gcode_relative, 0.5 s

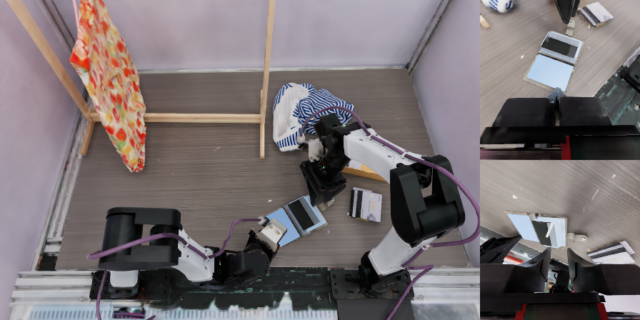R 217 -192 60, -6 24 -97, 38 -89 -25, 36. L 109 -68 19, 65 -63 -42, -68 -74 5, 0. Camera -172 0 960, 50 2 -87, 0 -100 -3

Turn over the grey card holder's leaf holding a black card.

T1 G91 G1 X1.4 Y-1.1 Z-0.6 A1.0 B0.1 C-0.2 S35.6
